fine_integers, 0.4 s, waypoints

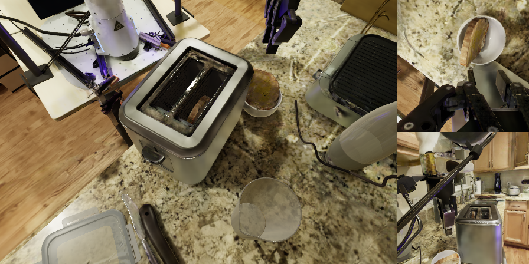R 518 158 201, 6 -9 -99, 81 -58 11, 33. Camera 727 -213 549, -36 29 -89, 63 77 0
51833,15766,20114,26985,13736,225,3265

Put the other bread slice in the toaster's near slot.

52062,18292,14624,27767,12037,201,3223
